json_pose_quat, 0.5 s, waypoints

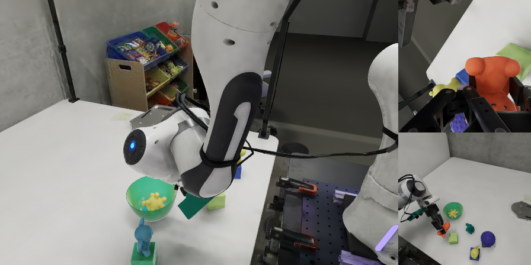R 395 -51 130, -30 -64 -70, 61 44 -66, 44. Camera 242 520 657, 29 -80 -52, -94 -34 0
{"arm": {"position": [0.395, -0.051, 0.130], "rotation": [0.012, -0.364, -0.848, 0.384], "gripper": 0.044}}

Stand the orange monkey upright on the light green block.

{"arm": {"position": [0.405, -0.070, 0.127], "rotation": [-0.145, -0.503, -0.752, 0.402], "gripper": 0.004}}
